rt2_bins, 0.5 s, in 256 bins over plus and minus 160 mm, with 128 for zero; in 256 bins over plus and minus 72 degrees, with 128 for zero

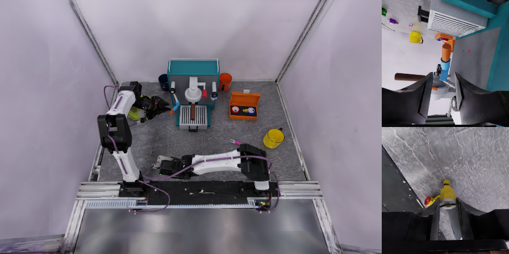R 100 84 56, 40 25 -88, 90 -28 33, 30. L 395 166 174, 6 -74 -67, 96 23 -17, 38. Camera -171 29 951, 50 1 -87, 0 -100 -1

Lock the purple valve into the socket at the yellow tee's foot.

0 141 134 162 137 127 124 255 114 133 129 129 118 122 0
